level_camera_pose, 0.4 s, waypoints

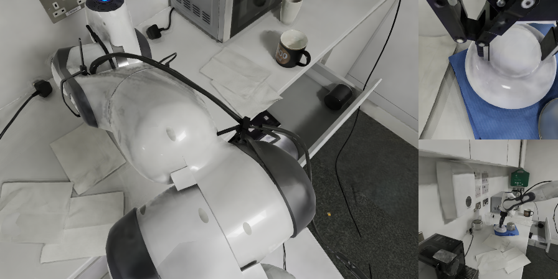R -240 672 482, -14 99 5, 65 5 76, 65. Camera 741, 0 89 46, 100 0 0
R440668371486599505565505576065

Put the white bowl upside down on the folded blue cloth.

R440667370487599504565505576081
